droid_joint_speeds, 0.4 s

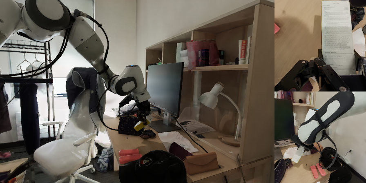R joints 24 35 -13 -103 18 159 59, 729 144 156, 35 8 -93, 80 49 34, 52. Camera 243 -501 432, 54 83 -12, 84 -54 1

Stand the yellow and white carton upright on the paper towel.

[0.19, 0.16, -0.24, 0.08, -0.34, 0.32, -0.14, 0.87]
